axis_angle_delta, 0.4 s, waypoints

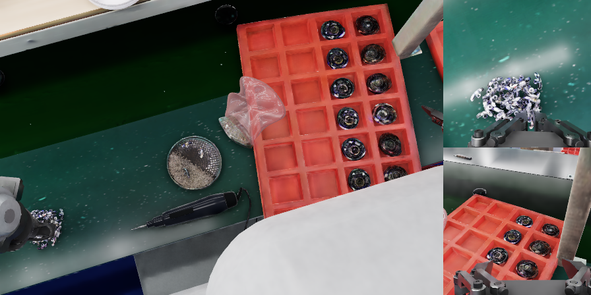R 287 -465 194, 74 28 -61, 35 -94 0, 89. L 276 351 28, 0 -1 -100, -36 -93 1, 10. Camera 104 25 1084, 22 -7 -97, -29 -96 0

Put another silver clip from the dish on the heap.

left position: -0.1 0.6 -0.2; rotation: 0.62 0.15 0.77 0.9; gripper: 2.5
